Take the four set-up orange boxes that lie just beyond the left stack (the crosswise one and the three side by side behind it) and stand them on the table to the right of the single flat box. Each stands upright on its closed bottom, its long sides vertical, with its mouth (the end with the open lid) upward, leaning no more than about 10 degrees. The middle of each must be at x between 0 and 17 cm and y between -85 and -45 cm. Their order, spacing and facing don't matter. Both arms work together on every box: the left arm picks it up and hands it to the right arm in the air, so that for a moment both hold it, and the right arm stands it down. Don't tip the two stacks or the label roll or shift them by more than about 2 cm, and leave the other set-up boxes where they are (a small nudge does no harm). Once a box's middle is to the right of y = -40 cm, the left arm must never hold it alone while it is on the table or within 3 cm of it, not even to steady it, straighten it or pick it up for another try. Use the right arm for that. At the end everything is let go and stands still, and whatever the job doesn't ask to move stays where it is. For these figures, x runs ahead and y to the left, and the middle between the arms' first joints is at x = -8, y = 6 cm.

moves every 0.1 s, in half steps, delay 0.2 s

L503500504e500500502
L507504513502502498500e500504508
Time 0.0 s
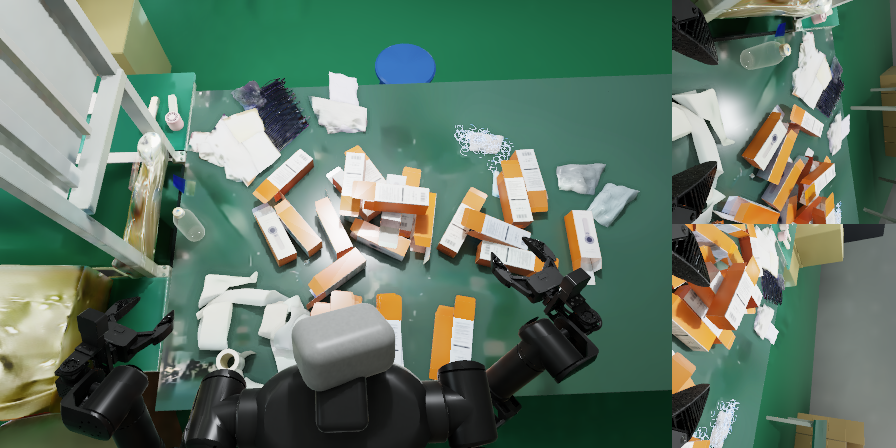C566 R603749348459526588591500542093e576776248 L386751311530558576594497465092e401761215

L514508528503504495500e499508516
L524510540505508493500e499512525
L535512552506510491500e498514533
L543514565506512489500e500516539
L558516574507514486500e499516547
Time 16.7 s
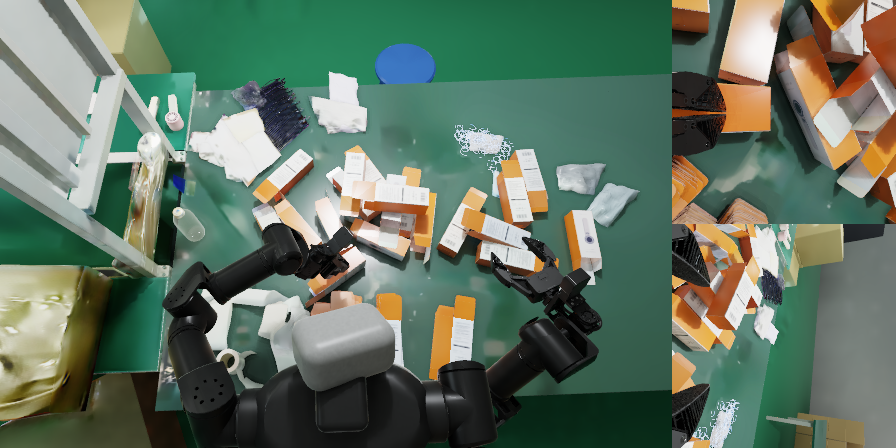C566 R603749348459526588591500542093e576776248 L503815355541587528559498419000e410744301

L502490510504500499540
L501492506504500499540
L500496502502500500540
L498498502500500500540
L498500502500500500538
L498500502500500500527
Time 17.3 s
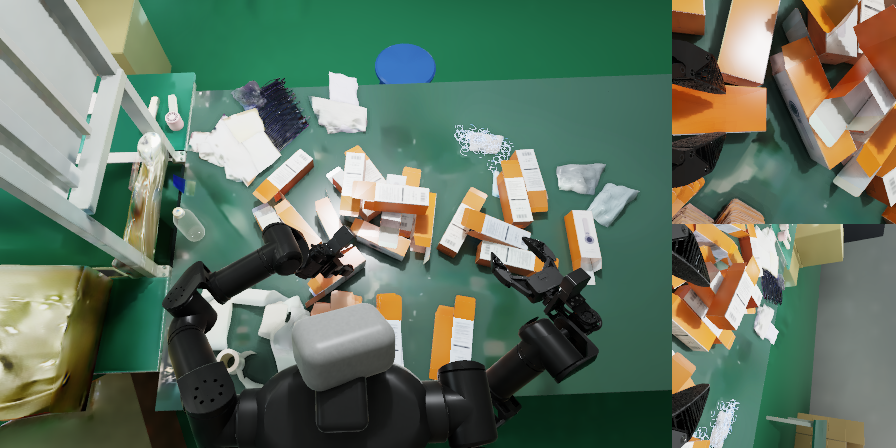C566 R603749348459526588591500542093e576776248 L503813355542586529559499419043e410744301

L498500500500500500513
hold
hold
hold
hold
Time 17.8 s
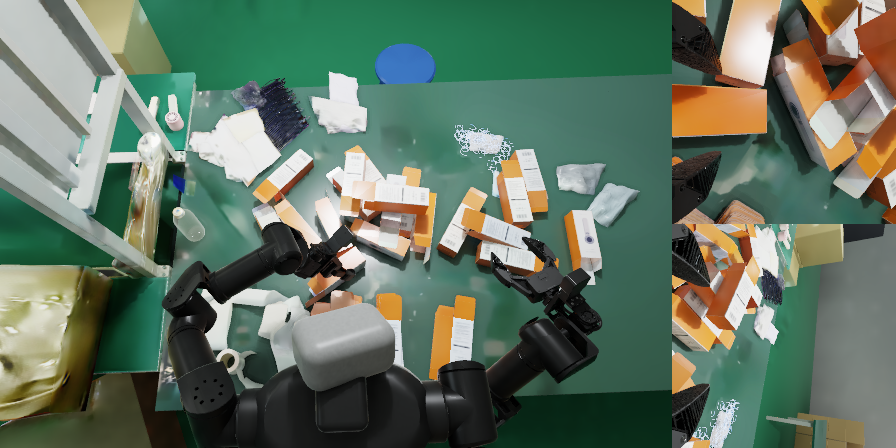C566 R603749348459526588591500542093e576776248 L503813356542586529559499419076e410744300

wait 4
L496512501
L494522499502498500500
L490532492
L491530487
L494528491
L497532495
L496538491
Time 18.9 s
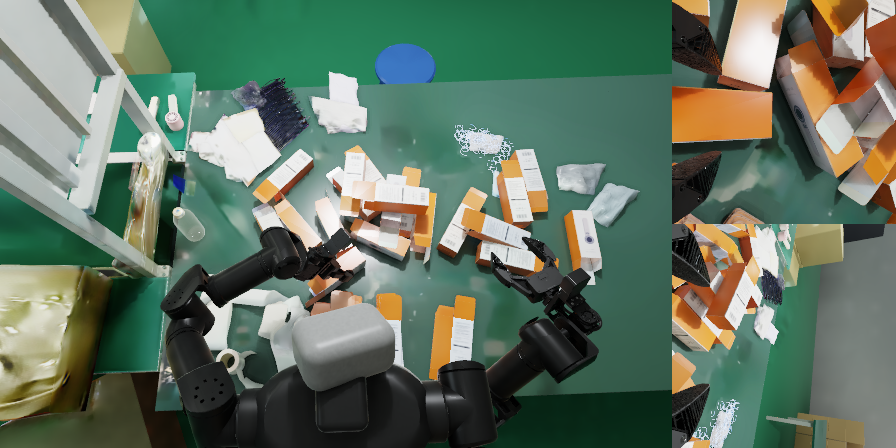C566 R603749348459526588591500542093e576776248 L502818356542585531559500419076e409745299

L496530491
L496526493
L499526494
L498530492
L500528492
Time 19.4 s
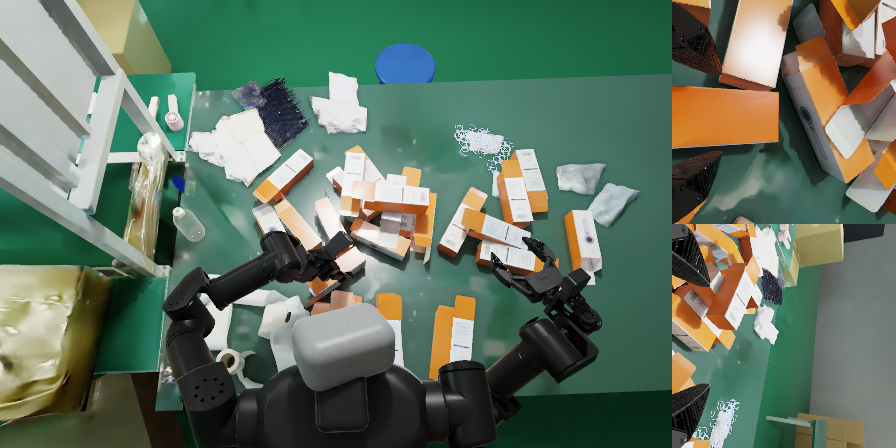C566 R603749348459526588591500542093e576776248 L501823357542585531559500420076e409746298

L502524491
L504516491
L502514491
L502516491
L502520491
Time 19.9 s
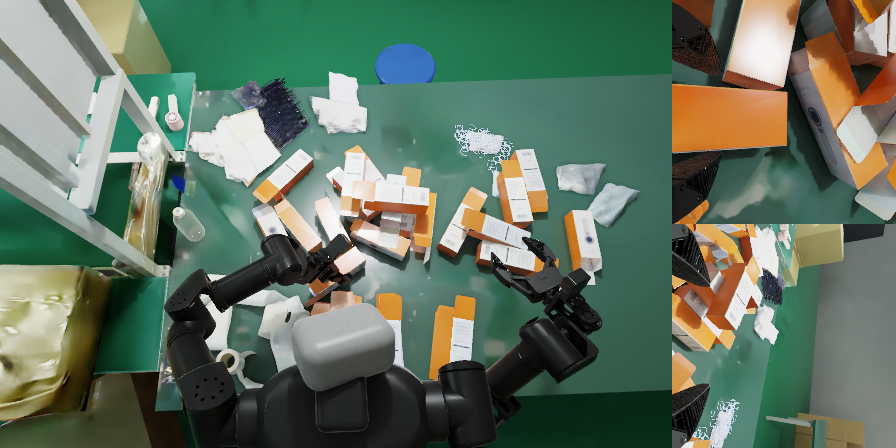C566 R603749348459526588591500542093e576776248 L501827356541586531560500420076e409747297

L502518491
L502516491
L504512491
L504510491500500500460
L503506493500500500460
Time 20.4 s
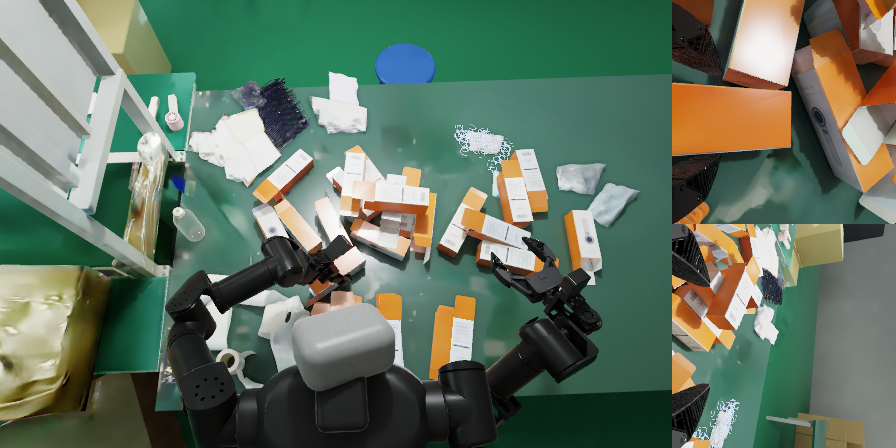C566 R603749348459526588591500542093e576776248 L501830356541586531560500420076e410748297

L502506491498500500460
L501506494498500500460
L501506494498500500460
L501506494498500500460
L501504494
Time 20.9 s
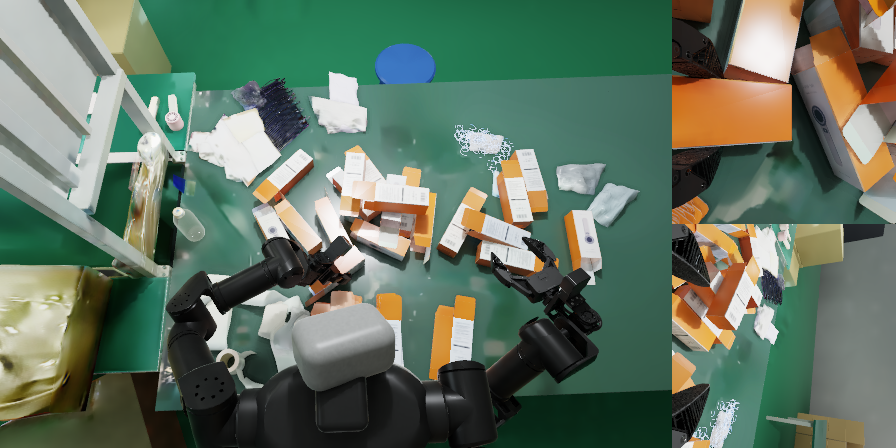C566 R603749348459526588591500542093e576776248 L501830356541585531560501420060e410748297

L501504496
L504492497
L506480499
L507474503
L506476511
L503482514
L502488510
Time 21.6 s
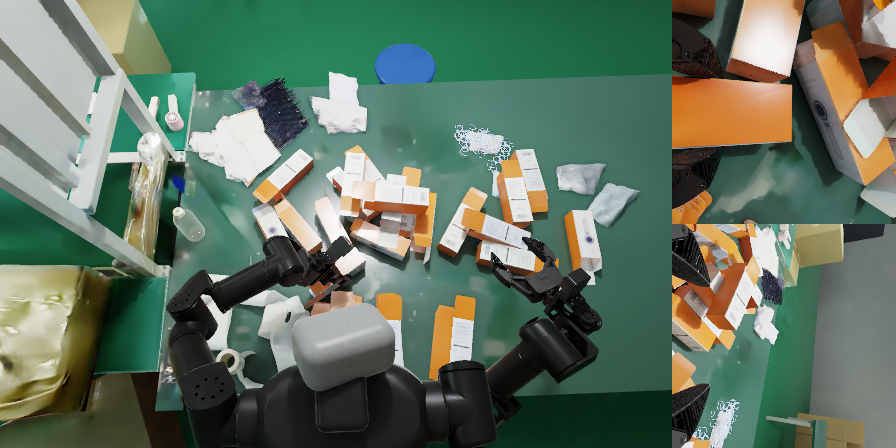C566 R603749348459526588591500542093e576776248 L502828355541586530560499420060e410748297

L502490510
L502490510
L502490510
L502492508
L501494506
L501496504
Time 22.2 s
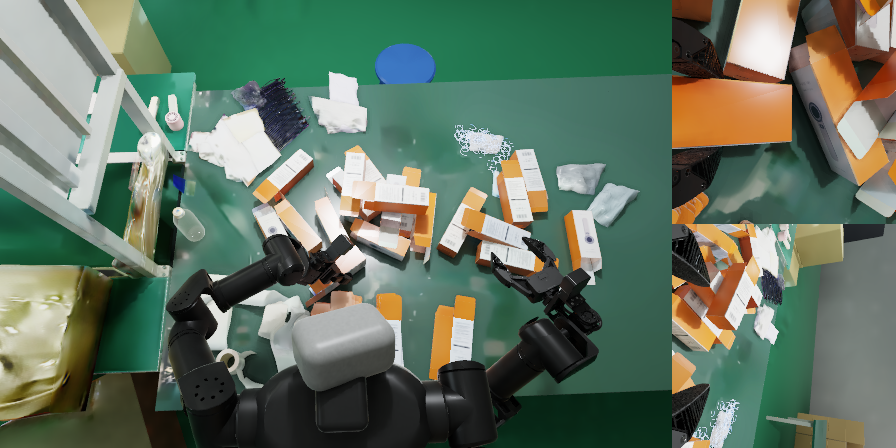C566 R603749348459526588591500542093e576776248 L502827355541586530560500420060e410748298

hold
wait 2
L500488500
L500476502
L501470504
L499472504
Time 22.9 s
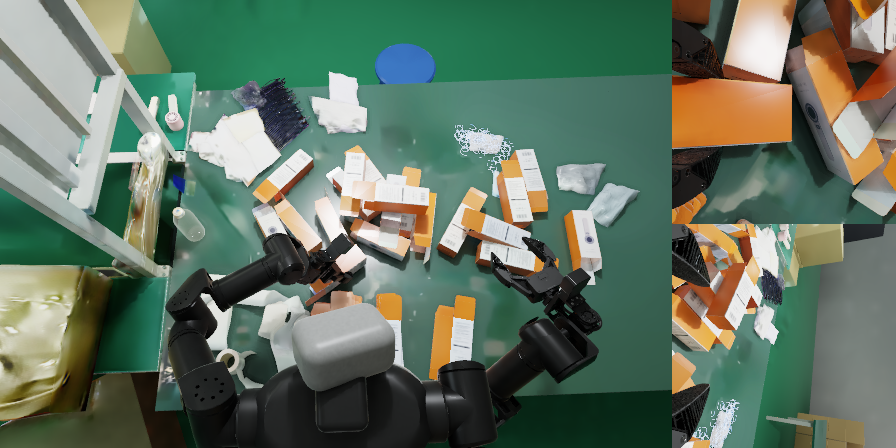C566 R603749348459526588591500542093e576776248 L502824356541586530559500420060e410747298

L498486502
L498496502
hold
L496502499
L496502499
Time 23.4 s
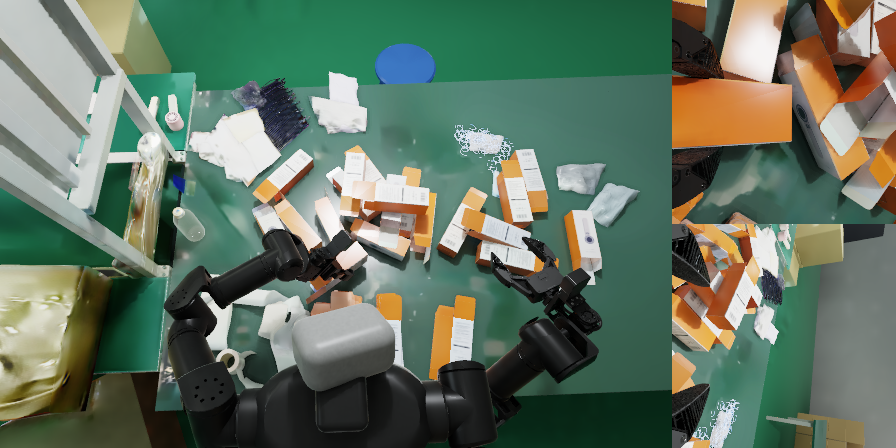C566 R603749348459526588591500542093e576776248 L502821356541586531560500420060e410746299

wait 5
L500488500
L500476502
L502468508
L501474506
L501474504
L501472504
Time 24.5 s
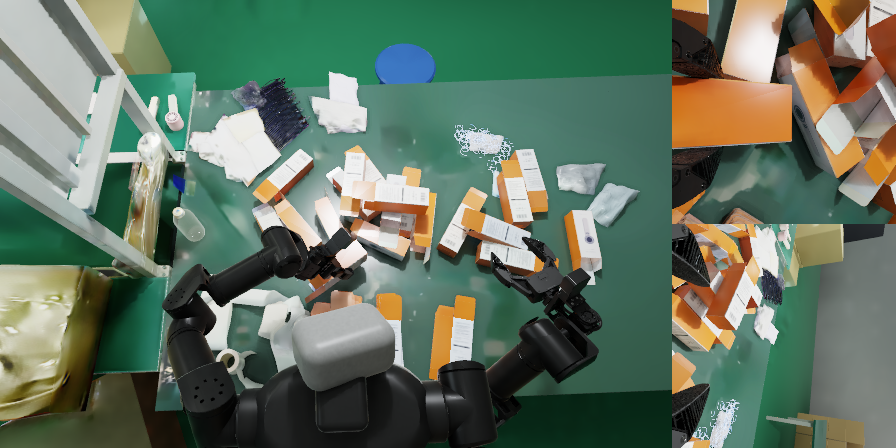C566 R603749348459526588591500542093e576776248 L502816356541586530560500420060e410745300

L502468508
L501474506
L503474504
L503472504
L503468505
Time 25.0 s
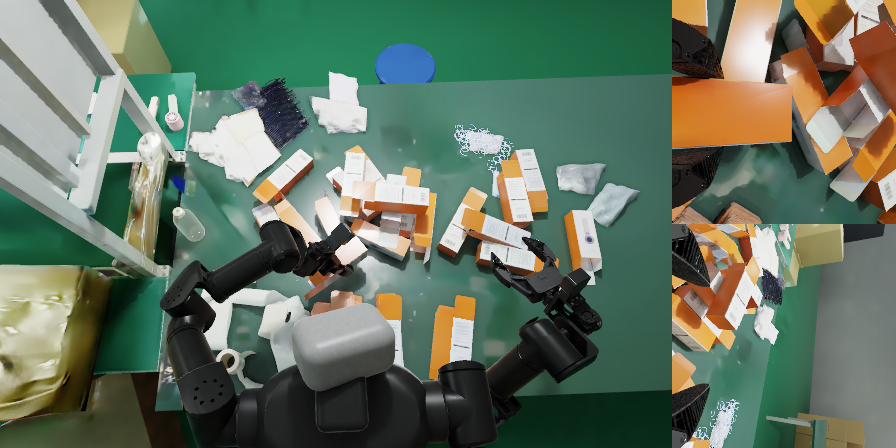C566 R603749348459526588591500542093e576776248 L502810357541586530560500420060e410743301

L505474505
L507474503
L505470503
L505466505e494474513
L505474505e494474511
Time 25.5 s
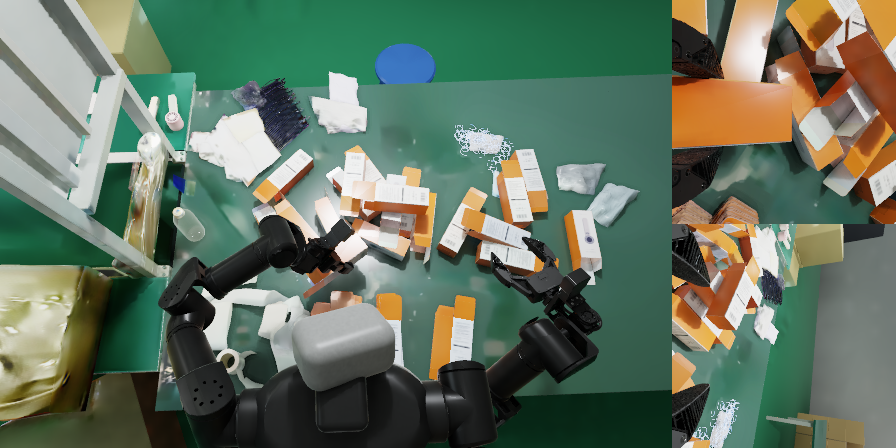C566 R603749348459526588591500542093e576776248 L502804357541586530560500420060e410740303

L497490505
hold
hold
hold
hold
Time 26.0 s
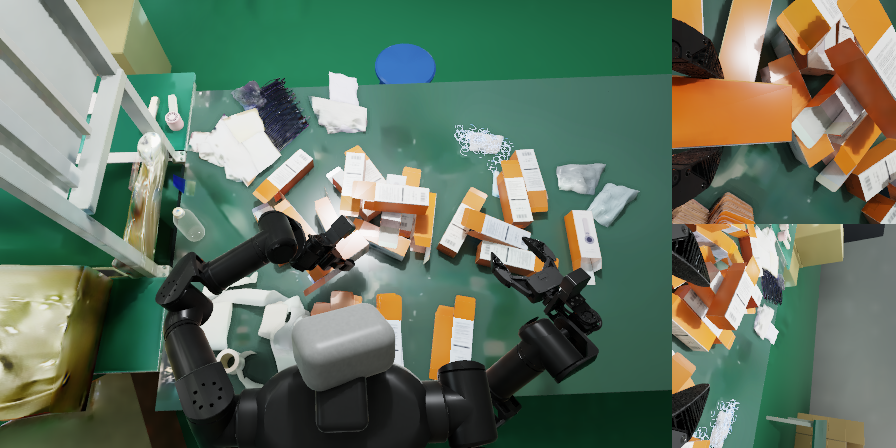C566 R603749348459526588591500542093e576776248 L502800358541586530560500420060e409737304

L504498501502500498490e500500498
L520490498500498492490e500504498
L542478494499496486490e504508497
L561464490498494478490e507512496
L579450486496492468490e507518495
L585436487495488464490e509520492
L587424487492484461490e511524492
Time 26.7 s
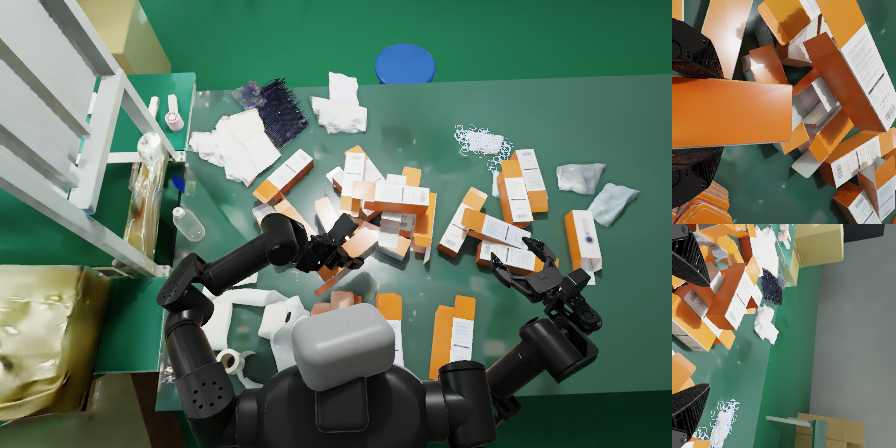C566 R603749348459526588591500542093e576776248 L514792357553578533563489423060e410739303

L589410488489482455490e512526489
L580402492485478454490e512528487
L569396497480474453490e514528487
L555394499474472452490e513530485
L538400505470470453490e515532483
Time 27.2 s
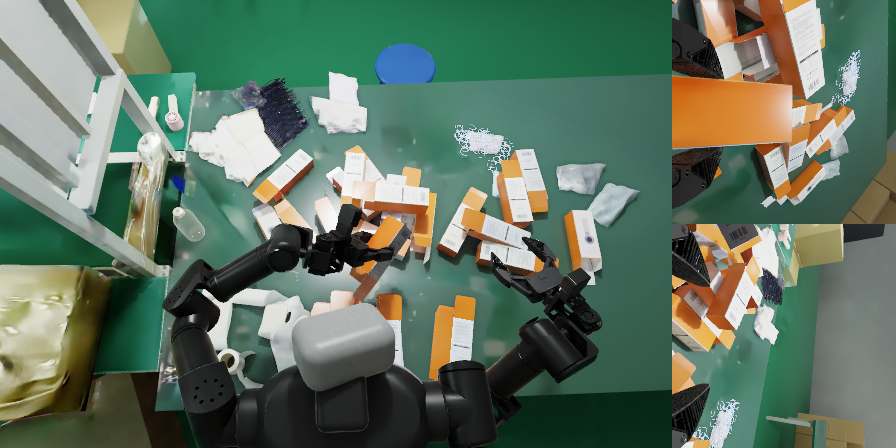C566 R603749348459526588591500542093e576776248 L535767356573556538566455439060e413745301

L522408510465468456490e515532481
L508422511459468457490e515532481
L496434513455468460490e514532479
L486454511450470465490e516532478
L481470508449472467490e516530478
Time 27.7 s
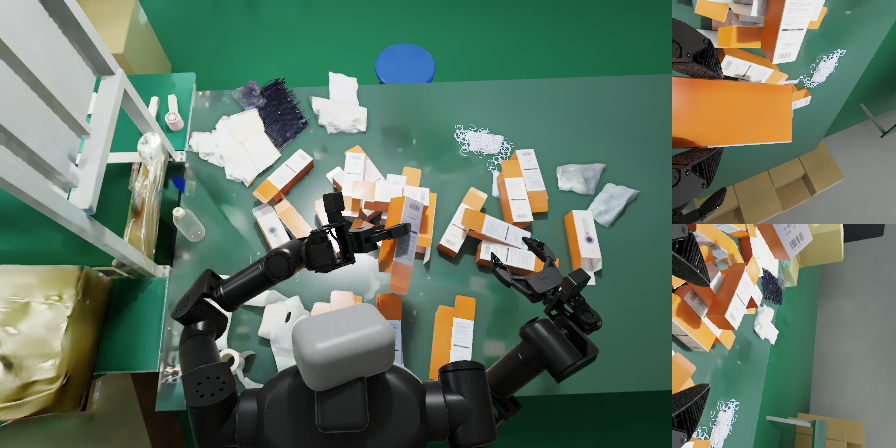C566 R603749348459526588591500542093e576776248 L539745359579540545553417481060e416752297

L476486503447474470490e514528477
L476500494446478474490e514528477
L479510488445482478490e514526479
L480516480447486480490e514524479
L483520475452490483490e512522477
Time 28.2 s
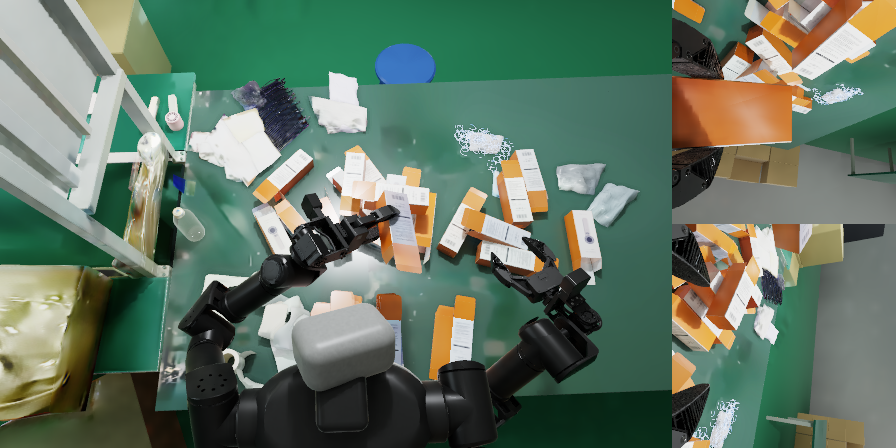C566 R603749348459526588591500542093e576776248 L533743360579544543529411536060e419758292

L486524472455492487490e510520480
L490522469459492488490e511516484
L492518469465496491490e509514484
L495516473472498493490e507512486
L496510482478498494490e506510491
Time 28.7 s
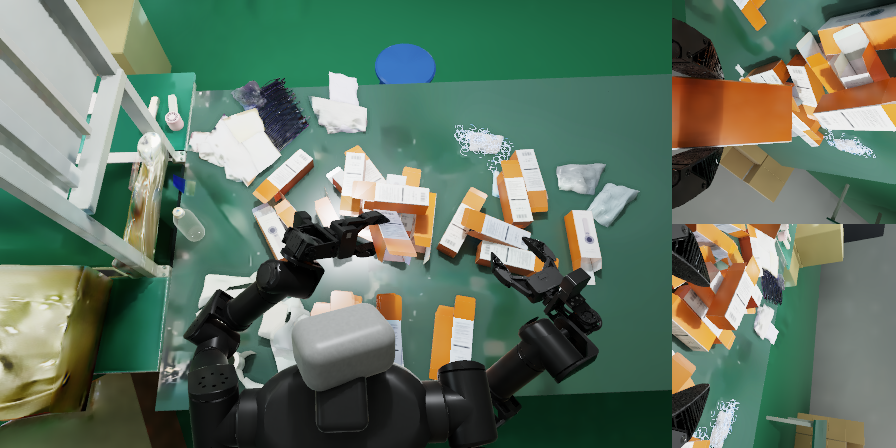C566 R603749348459526588591500542093e576776248 L529749352582549530517430570060e421762288

L500506488487498496490e505506493
L499502496e503504495
hold
hold
hold
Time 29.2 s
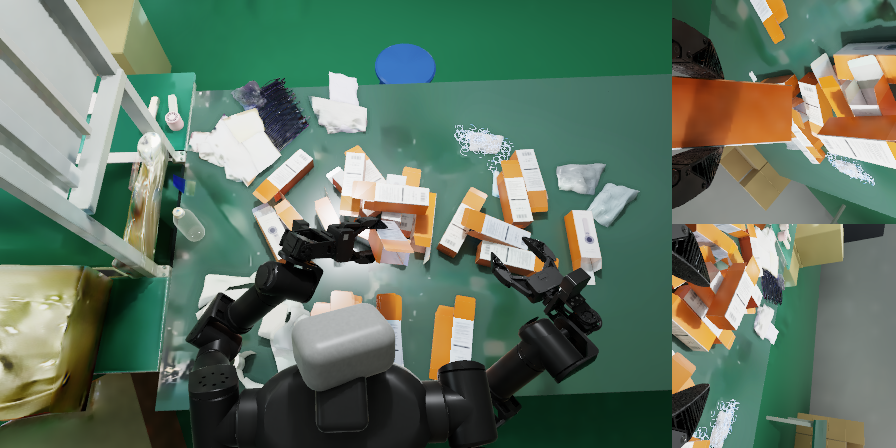C566 R603749348459526588591500542093e576776248 L528750349582550526514437577060e422764286

hold
R491494504503496493500e505498497
R460476512508482478500e522494489
R416460519514466458500e543486481
R373452517520450445500e558478476
R333458501524438444500e566470473
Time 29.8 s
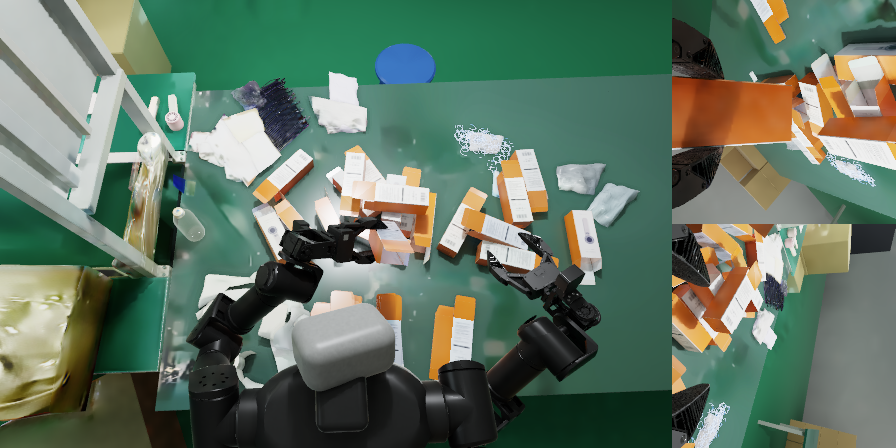C566 R595744351453527584583483552093e581774246 L528750349583550526514437577060e422764286

R306470477527432450500e568466470
R301486452527430460500e562464471
R319498432521434471500e555464477
R362506430513448483500e544470483
R415506450509468492500e526480489
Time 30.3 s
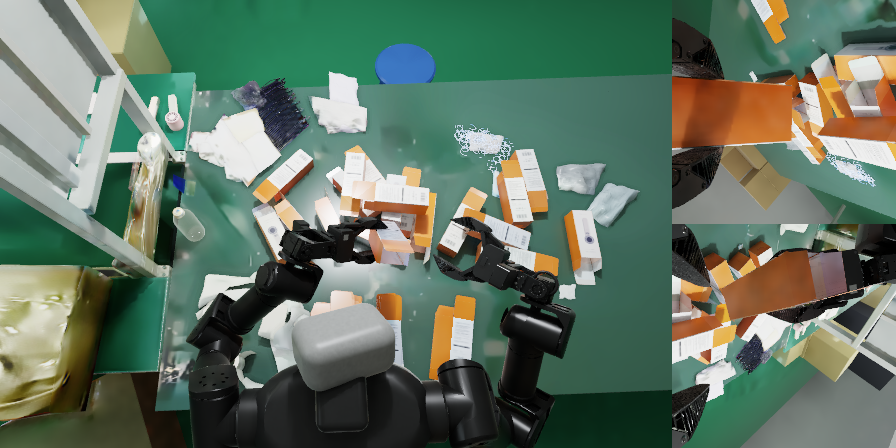C566 R552736345426534558533443575093e594767241 L528750349583550526514437577060e422764286

R467504478504488497500e509492494
R493502493
hold
hold
hold
